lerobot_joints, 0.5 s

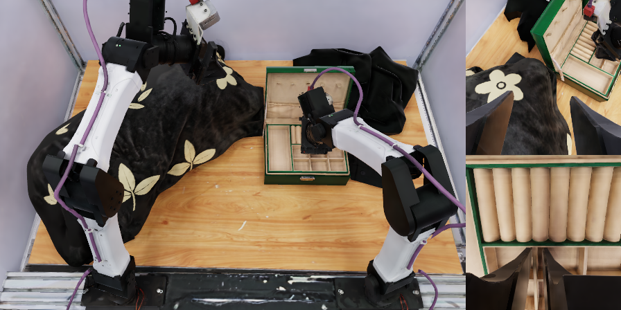R joints 22 103 70 -30 10 22, 373 -170 58, 47 1 -88, -3 -100 -2, 15. L joints -16 108 120 -45 43 24, 444 73 330, 40 -81 -42, -89 -45 1, 61. Camera -147 11 952, 49 3 -87, 1 -100 -3
{"right_j1.pos": 22.1, "right_j2.pos": 102.8, "right_j3.pos": 69.7, "right_j4.pos": -30.3, "right_j5.pos": 9.7, "right_j6.pos": 21.7, "right_grip.pos": 17, "left_j1.pos": -16.0, "left_j2.pos": 107.9, "left_j3.pos": 119.6, "left_j4.pos": -45.3, "left_j5.pos": 42.7, "left_j6.pos": 24.0, "left_grip.pos": 70}

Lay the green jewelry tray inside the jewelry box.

{"right_j1.pos": 22.2, "right_j2.pos": 102.1, "right_j3.pos": 69.5, "right_j4.pos": -30.7, "right_j5.pos": 11.3, "right_j6.pos": 21.5, "right_grip.pos": 18, "left_j1.pos": -16.0, "left_j2.pos": 107.9, "left_j3.pos": 119.6, "left_j4.pos": -45.3, "left_j5.pos": 42.7, "left_j6.pos": 24.0, "left_grip.pos": 70}
